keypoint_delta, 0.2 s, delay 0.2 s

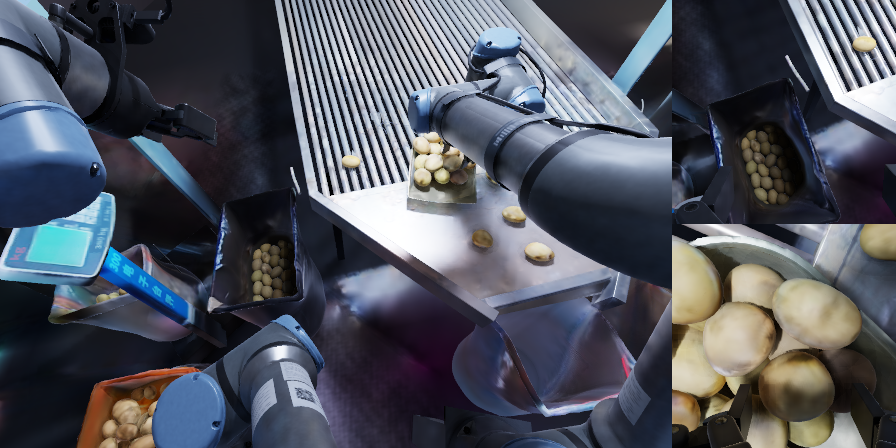R 274 664 564, 0 100 -1, 55 -1 -83, 62. L -253 337 350, 10 89 45, 99 -2 -17, 87. Camera 755, -6 87 49, 100 7 0

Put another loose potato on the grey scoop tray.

R500468500502500497498501505 L500500500504500499496500501
